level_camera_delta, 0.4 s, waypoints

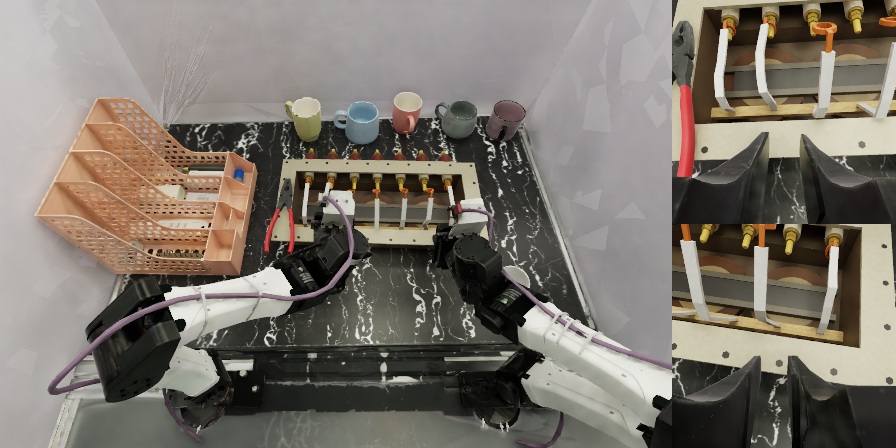R 214 705 384, -8 34 94, 100 -2 9, 22. L -20 696 399, 5 35 94, 100 5 -7, 22. Camera 847, -2 86 51, 100 2 0

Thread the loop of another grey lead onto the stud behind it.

R486486528527507504501 L529494506530491497501
